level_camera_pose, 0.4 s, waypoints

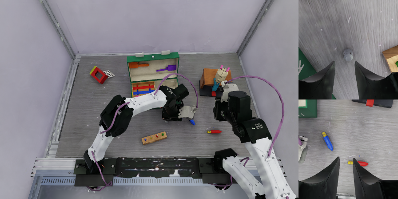R 289 740 368, -8 64 76, 100 0 10, 22. L 84 907 407, 27 96 -4, -22 2 -98, 32. Camera 955, -2 87 50, 100 2 0
R572685342492564576600500510022 L521727352527596496478502402032

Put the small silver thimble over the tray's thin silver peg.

R572685342493565576600499510021 L520733351524597495479500402031
